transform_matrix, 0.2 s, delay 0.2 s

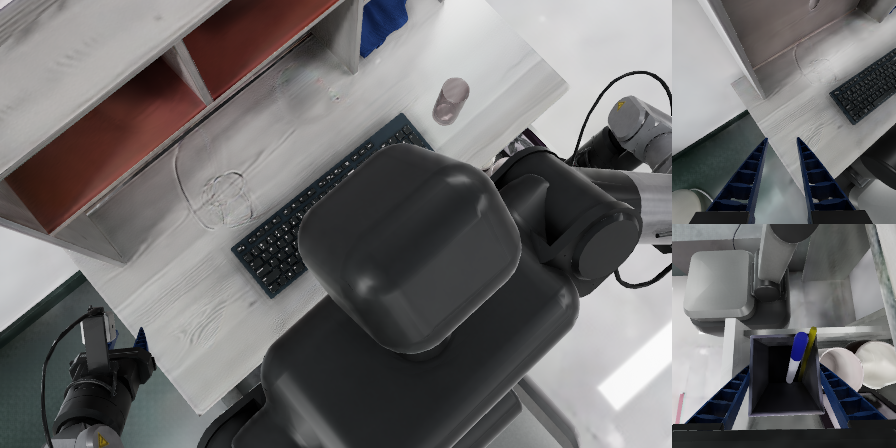R -27 -439 -16, 0 50 -87, 100 -1 0, 80. L 284 320 199, 51 -36 -79, -57 -82 0, 38. Camera 48 69 1246, 14 -12 -98, -66 -75 0
right matrix: 0.009 1.000 0.000 -0.027 0.866 -0.007 0.501 -0.439 0.501 -0.005 -0.866 -0.016; gripper: 0.080
left matrix: 0.644 -0.574 0.505 0.284 -0.450 -0.819 -0.357 0.320 0.618 0.003 -0.786 0.199; gripper: 0.038

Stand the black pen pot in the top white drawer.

right matrix: 0.007 1.000 0.003 -0.023 0.866 -0.008 0.501 -0.433 0.501 -0.001 -0.866 -0.048; gripper: 0.039
